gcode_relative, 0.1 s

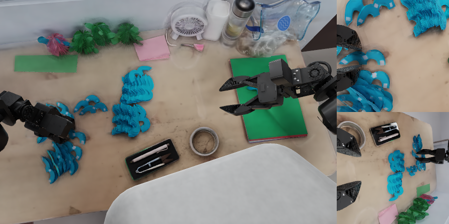R 381 -139 145, 7 78 -62, 100 -9 0, 49. L 336 348 12, -12 -23 -97, -89 46 0, 31. Camera 151 34 920, 25 -2 -97, -6 -100 0

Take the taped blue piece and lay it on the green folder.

T1 G91 G1 X0.0 Y0.0 Z0.0 A0.0 B0.0 C0.0 S49.6
T2 G91 G1 X0.2 Y0.0 Z0.3 A0.0 B0.0 C0.0 S26.2
